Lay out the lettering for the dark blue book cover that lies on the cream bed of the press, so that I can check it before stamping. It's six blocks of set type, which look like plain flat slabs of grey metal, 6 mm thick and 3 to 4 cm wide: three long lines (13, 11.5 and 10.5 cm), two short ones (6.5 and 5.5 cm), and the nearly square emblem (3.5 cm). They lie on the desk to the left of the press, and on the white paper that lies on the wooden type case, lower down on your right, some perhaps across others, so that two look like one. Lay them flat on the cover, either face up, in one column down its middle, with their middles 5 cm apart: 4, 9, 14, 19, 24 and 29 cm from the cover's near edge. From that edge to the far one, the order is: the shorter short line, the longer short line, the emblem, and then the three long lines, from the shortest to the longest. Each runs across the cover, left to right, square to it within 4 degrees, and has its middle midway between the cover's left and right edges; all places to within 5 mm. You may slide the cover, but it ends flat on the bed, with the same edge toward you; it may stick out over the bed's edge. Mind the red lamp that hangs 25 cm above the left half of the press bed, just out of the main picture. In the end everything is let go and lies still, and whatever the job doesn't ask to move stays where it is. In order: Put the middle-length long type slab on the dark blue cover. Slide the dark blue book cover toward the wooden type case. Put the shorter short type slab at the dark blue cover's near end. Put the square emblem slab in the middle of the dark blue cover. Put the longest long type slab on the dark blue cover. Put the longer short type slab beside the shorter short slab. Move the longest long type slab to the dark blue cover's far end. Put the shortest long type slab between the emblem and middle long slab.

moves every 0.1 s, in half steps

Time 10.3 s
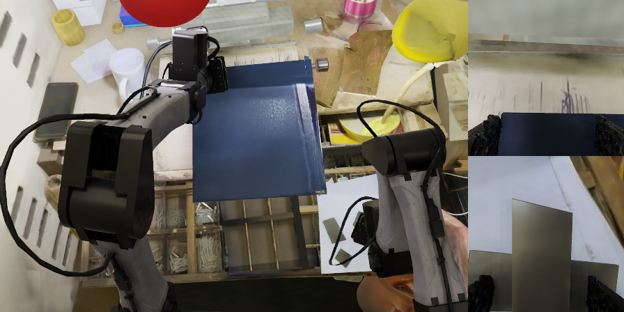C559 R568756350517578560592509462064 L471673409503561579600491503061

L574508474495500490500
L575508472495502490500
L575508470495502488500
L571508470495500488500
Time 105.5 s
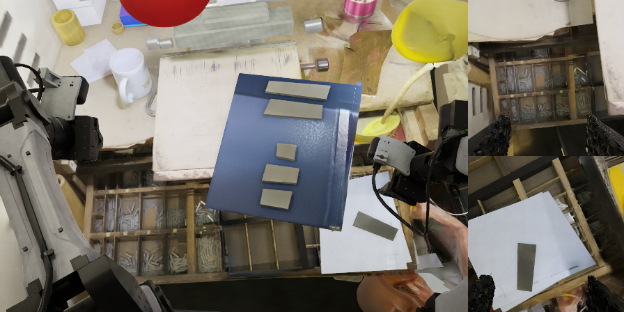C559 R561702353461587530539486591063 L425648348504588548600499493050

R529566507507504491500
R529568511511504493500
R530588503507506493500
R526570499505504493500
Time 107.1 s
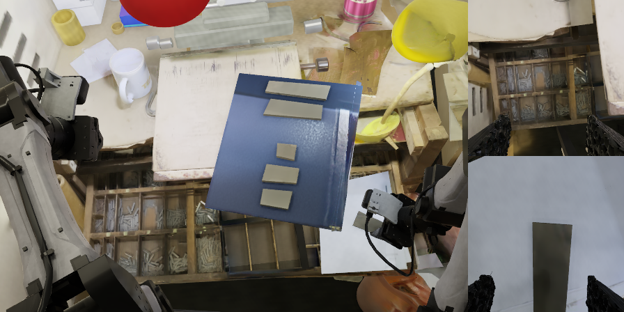C559 R564745346460587529542490590063 L425648348504588548600499493050

R512530515508500501500
R514518515508502501500
R514516515506502499500
R511516511
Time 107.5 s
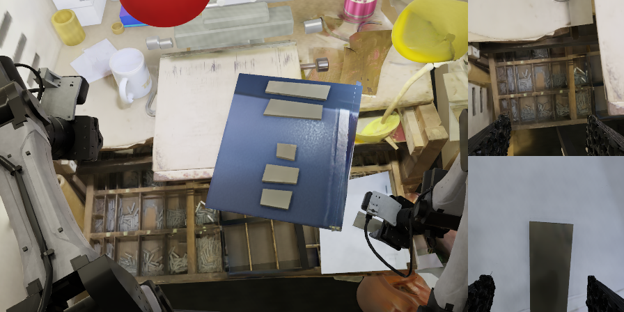C559 R565748348459586530542488590063 L425648348504588548600499493050

R509520511
R509522507
R509522507
R509518507
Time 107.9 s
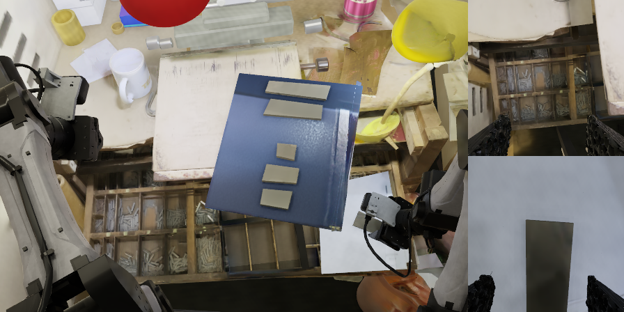C559 R565750348459586530542488590063 L425648348504588548600499493050

R509512507
R507508505
R506506503
R506506501
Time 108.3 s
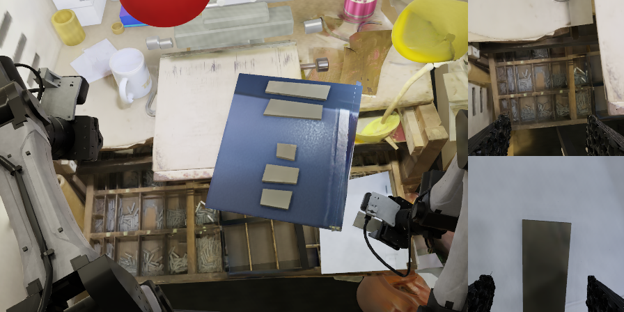C559 R565751349459586531541487590063 L425648348504588548600499493050

R506506501
R506506501
R506502501
R506500501
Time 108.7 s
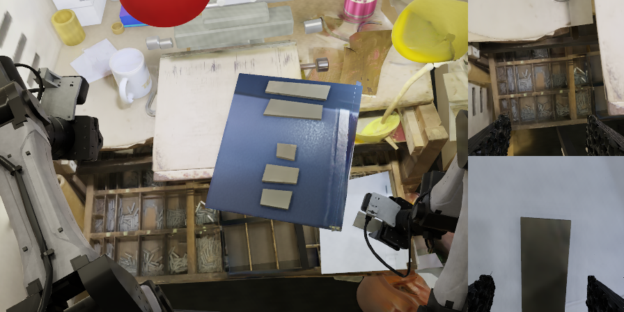C559 R566752349460586531542487590063 L425648348504588548600499493050

hold
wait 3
R500504500500500502500
R502508500498500504500
R504512502
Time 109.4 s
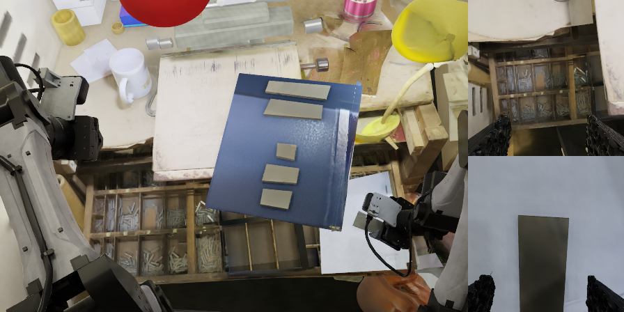C559 R566752349459585532543487589063 L425648348504588548600499493050

R506512499
R502514498
R498518498
R498514498
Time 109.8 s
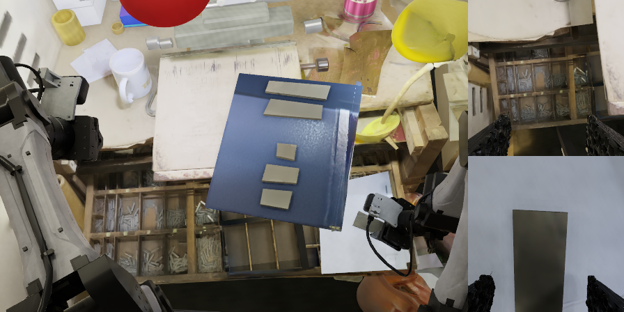C559 R567755349458585531543488589063 L425648348504588548600499493050

R498512498
R498510502
R498512502
R498512502
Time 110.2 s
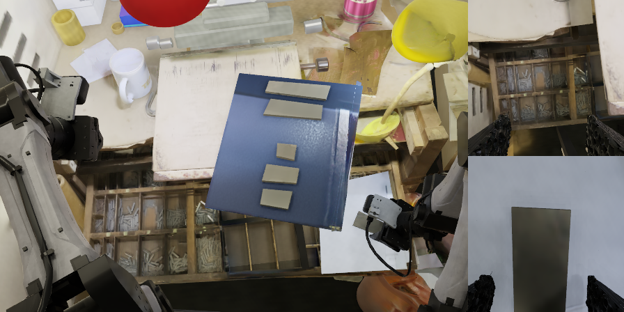C559 R567757350458585531543488590063 L425648348504588548600499493050

R498510500
R496508502
R496508502
R496508502
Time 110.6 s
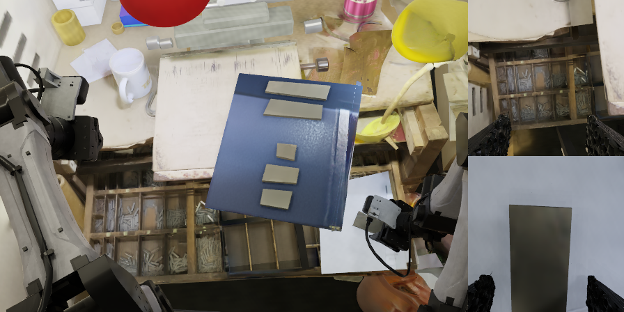C559 R567758350458585531543488590063 L425648348504588548600499493050

R496506500
R496504498
R496504498
R496504498
R498504498
hold
R500502500500500500460
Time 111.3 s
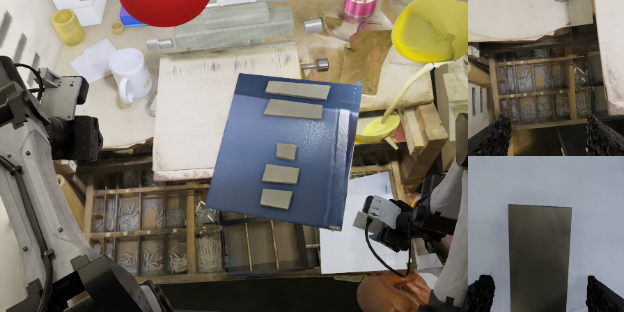C559 R567758351458585532543487589054 L425648348504588548600499493050

R498502498500500500460
R497504492496500500460
R499504490496500500466
R499502490496500500466
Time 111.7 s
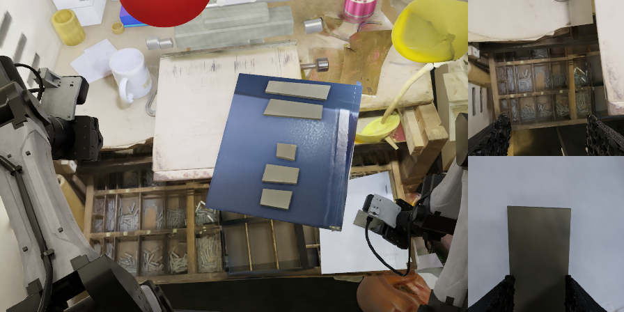C559 R567758351458585533543486589035 L425648348504588548600499493050

R499502492496500500466
R499492490
R499482488
R498460484
R498438482496498496490
R497398486493496491490
R496366498492492483490
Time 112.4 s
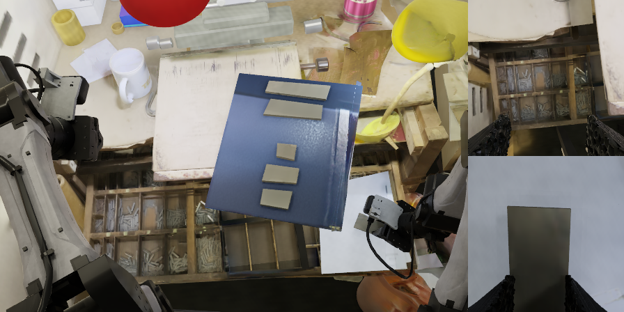C559 R566750348459586529543490590035 L425648348504588548600499493050

R496346502492490479490
R491342491486488479490
R490350467478490482490
R495356454472492483490
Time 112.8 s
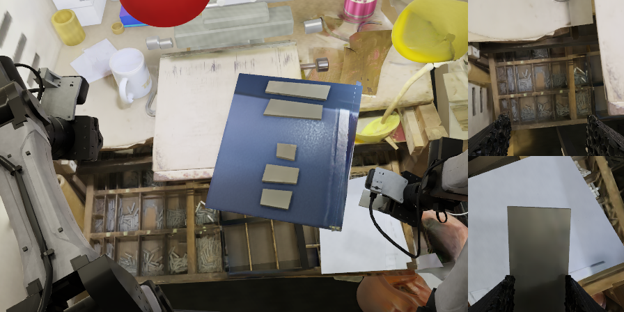C559 R566728352465589529537485592035 L425648348504588548600499493050

R499352458474492485490
R502346464476490484490
R504342461478490486490
R505342457479490488490
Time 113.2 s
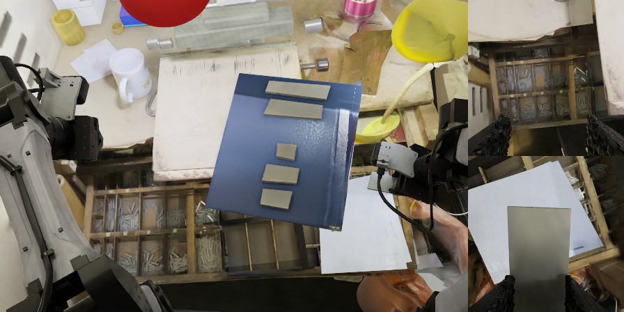C559 R567702352470593521533490594035 L425648348504588548600499493050

R503340455479490490490
R499338456481490492490
R486338461483488494490
R472340465483488496490
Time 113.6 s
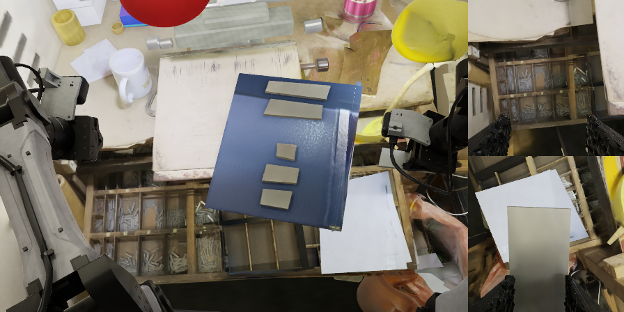C559 R567682353471595516530493595035 L425648348504588548600499493050

R437358477486488498490
R410378488486490498490
R402426490482496500490
R411462493480502500490
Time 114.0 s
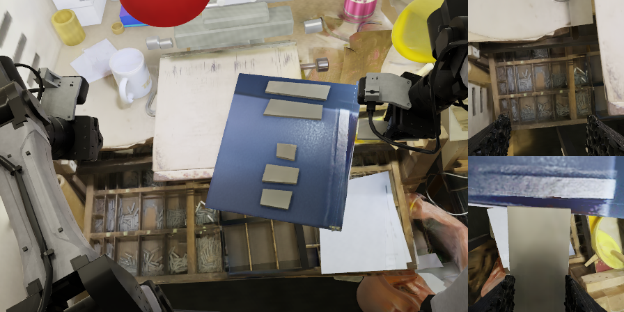C559 R552660357470595512519494598035 L425648348504588548600499493050

R423480496482506500490
R447480498488508499490
R445478508496506500490
R439480511498506500490
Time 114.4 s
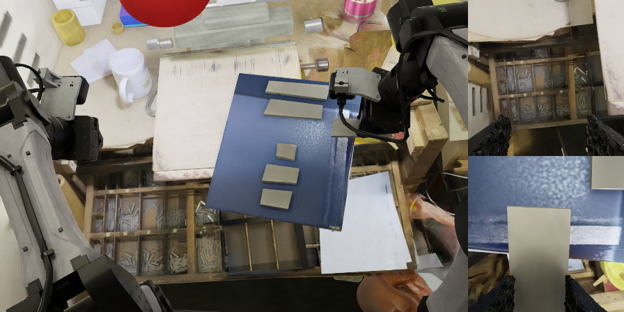C559 R542660359469595506519500598035 L425648348504588548600499493050

R424484518498504502490
R437486515
R439490517500506504490
R436490521503506506490
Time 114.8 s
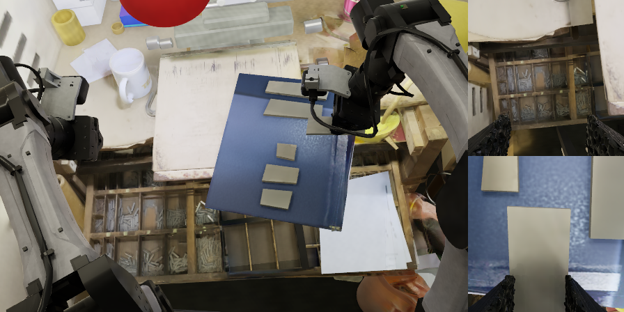C559 R531661361468595502518504598035 L425648348504588548600499493050

R421490529505504508490
R429488530507502509490
R435492529507502511490
R445492528509504513490
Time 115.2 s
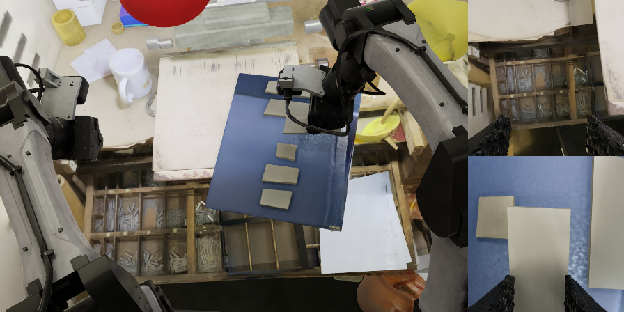C559 R521664364466594500517506598035 L425648348504588548600499493050

R444492526509502513490
R446492524509502513490
R452490523509502511490
R464484522511502511490
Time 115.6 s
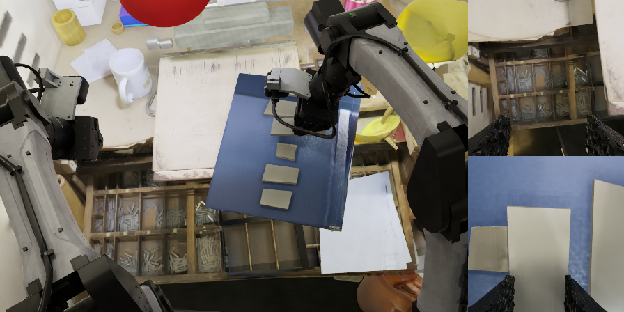C559 R516667365464593500517507598035 L425648348504588548600499493050

R474484519511502509490
R479486514511502509490
R481492512509502509490
R483500508507500507490
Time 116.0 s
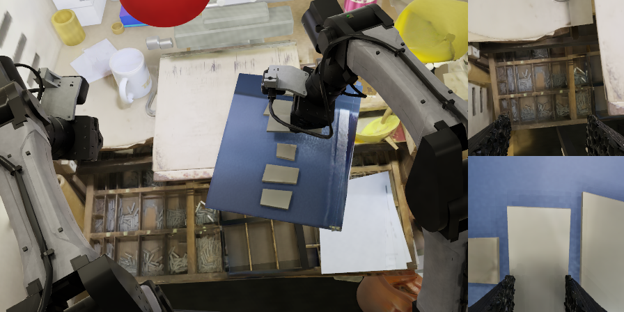C559 R514667367462593502517504598035 L425648348504588548600499493050

R484504504505500508490
R486504501505500506490
R486498501505500506490
R488492501507500505490
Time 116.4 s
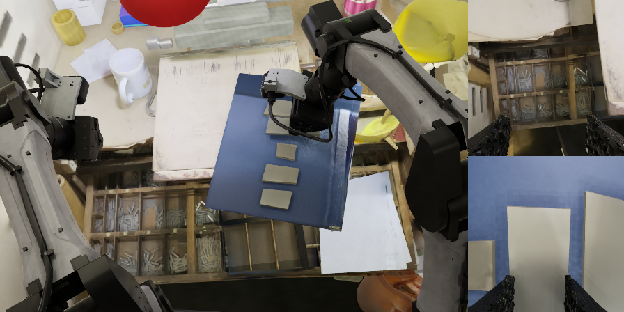C559 R514670367462592502517505598035 L425648348504588548600499493050

R488490501507500505490
R488490499505500506490
R488486499505500506490
R488484501505500506490
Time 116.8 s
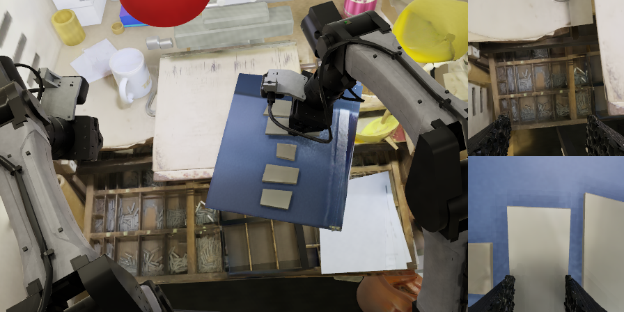C559 R513670368461592502517505599035 L425648348504588548600499493050

R490484499504502504490
R492486499
R496488498
R500486500
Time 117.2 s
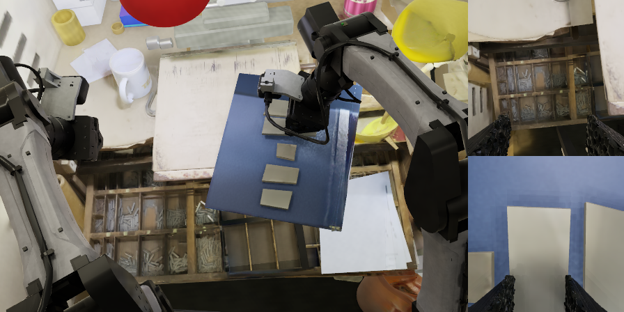C559 R512670368460592503517505598035 L425648348504588548600499493050

R502486500
R502486500
R502486500
R502490500
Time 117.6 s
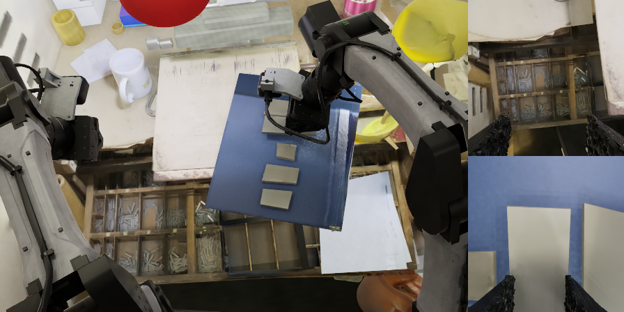C559 R512669368460591504517503598035 L425648348504588548600499493050

R502496500
hold
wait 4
R500508504
R501512506500502500490
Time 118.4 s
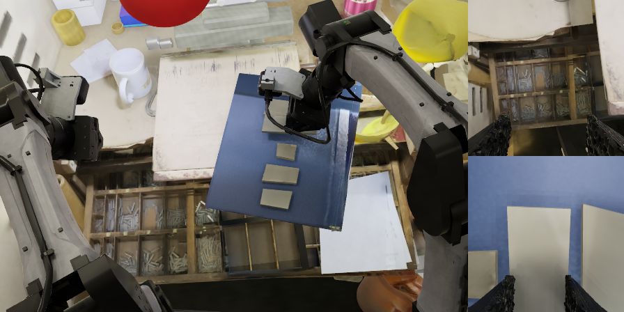C559 R512668368460591504517503598035 L425648348504588548600499493050

R501514506
R501516506
R501514506
R501514506
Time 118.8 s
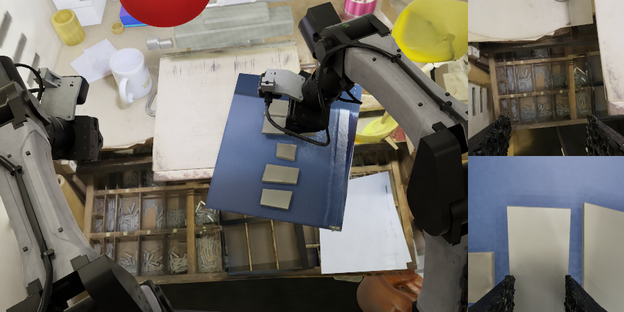C559 R512670368460591504518503598035 L425648348504588548600499493050

R501514506
R501512506
R500512504
R500510504
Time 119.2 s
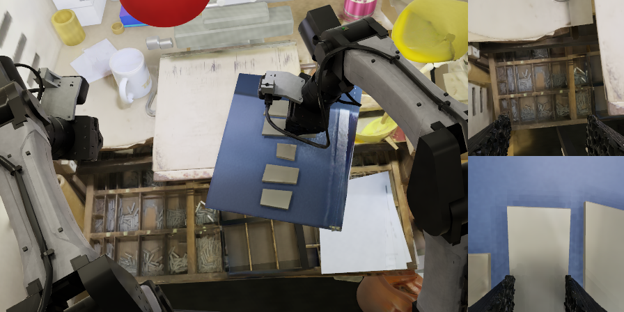C559 R512671368460591504518503598035 L425648348504588548600499493050

R500508504
R501502506
R500502504
R500502504
R500502504
R500502504
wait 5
R500502502500500500514
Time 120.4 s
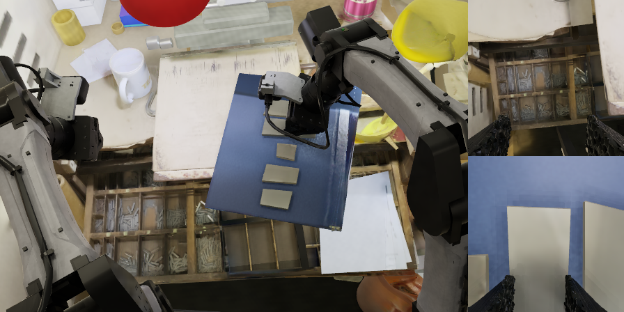C559 R512672368459591505518503598035 L425648348504588548600499493050

R500502500500500500511
R500502500500500500510
hold
hold
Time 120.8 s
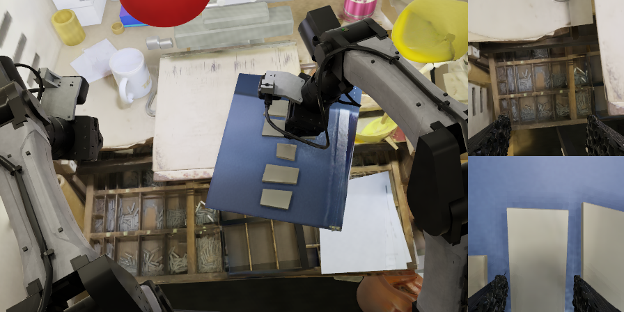C559 R512672368459591505518502598046 L425648348504588548600499493050

hold
R500500498
R500498498
R500494500
R500490500
R500482500
R500472500
R502458500496506496500
R507452493491512495500
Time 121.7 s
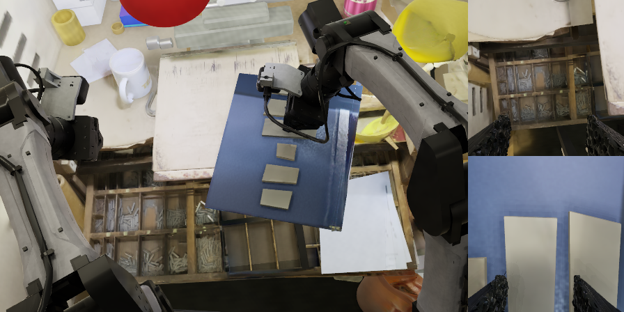C559 R511666370458590509519500598046 L425648348504588548600499493050

R527450489485522492505
R550460483479532488505
R570468478478534486500
R584472479481536488500
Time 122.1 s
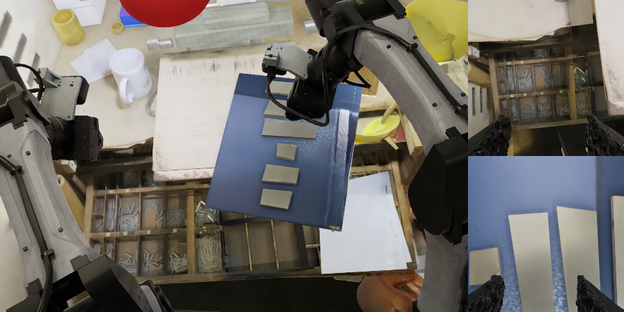C559 R515658370460591509531504595050 L425648348504588548600499493050

R592468476485536490500
R592454474491534493500
R587446469498532496500
R579450465502528498500
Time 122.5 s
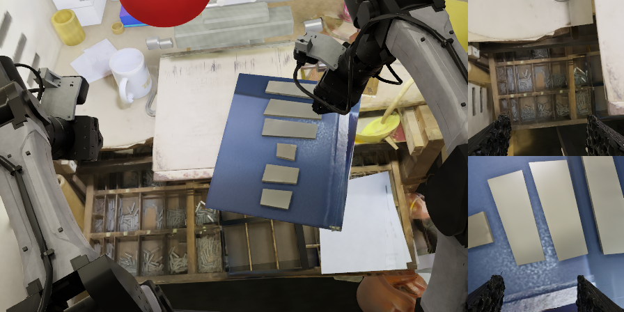C559 R528653370462592513547507588050 L425648348504588548600499493050

R565466465500524496500
R555482468500524496500
R548494475500524498500
R544496477502522498500
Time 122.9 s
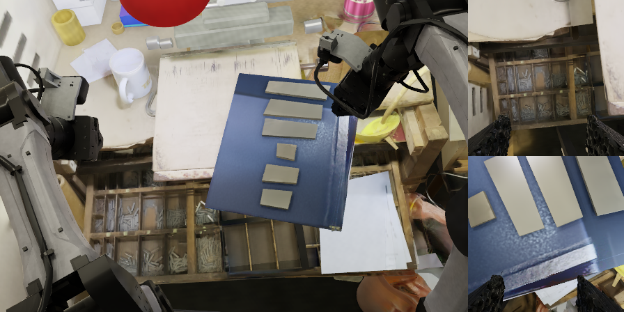C559 R535651365463592516557508582050 L425648348504588548600499493050

R539490490506520497500
R532486497510518497500
R528488499512520499500
R530490499514522499500
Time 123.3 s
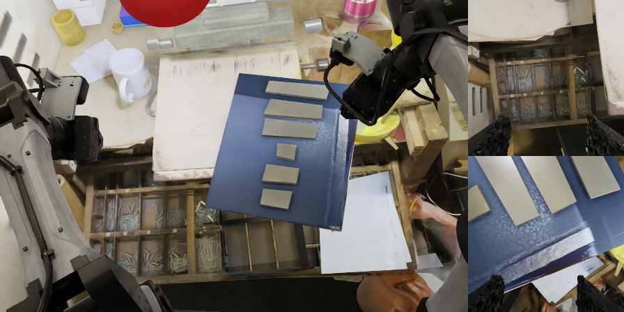C559 R538650363464591520562508578050 L425648348504588548600499493050

R530488501516526498500
R531486505518526498500
R523486508514518499500
R519488512512512497500
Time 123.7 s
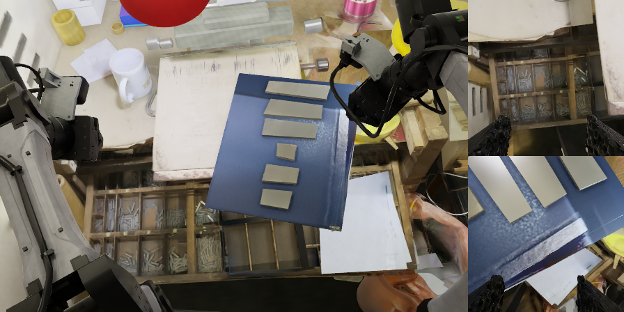C559 R541650362465589528570505572050 L425648348504588548600499493050

R515492512510508497500
R515496508508506495500
R515496504506506495500
R515492504506504495500
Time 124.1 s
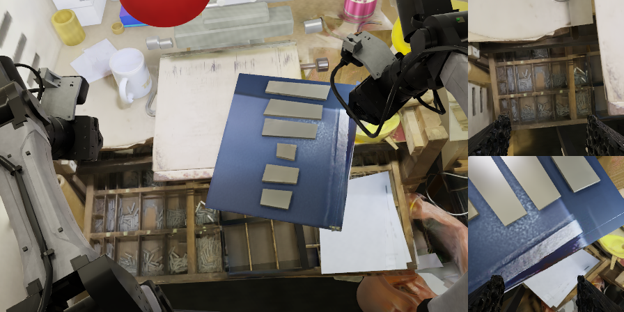C559 R541650363466589530571504570050 L425648348504588548600499493050

R512492503506504495500
R508494501
R504498500
hold
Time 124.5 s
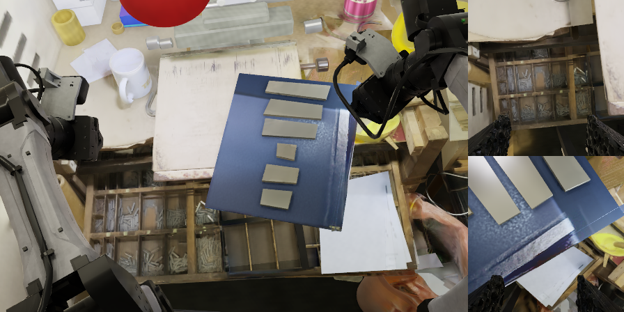C559 R543648363468589533572501569050 L425648348504588548600499493050

hold
hold
hold
hold
